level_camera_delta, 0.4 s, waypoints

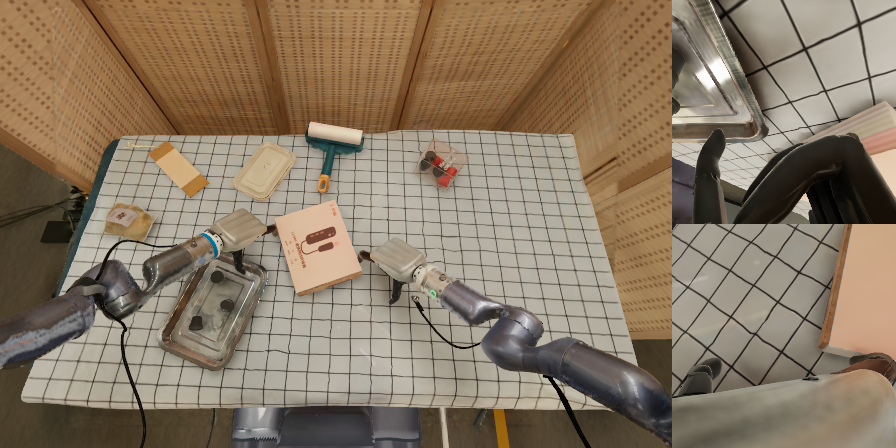R 102 710 143, -35 88 -33, -54 10 84, 106, tips -3 66 143, -4 161 140, -23 81 103, -33 82 79, -50 83 72. L -188 707 211, 38 86 -35, 53 11 84, 103, tips 23 64 141, 30 156 143, 35 78 87, 45 82 70, 57 85 57. Camera 748, 0 93 37, 100 0 0

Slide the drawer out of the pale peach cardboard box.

R501500488500496500500 L510501512501504501500
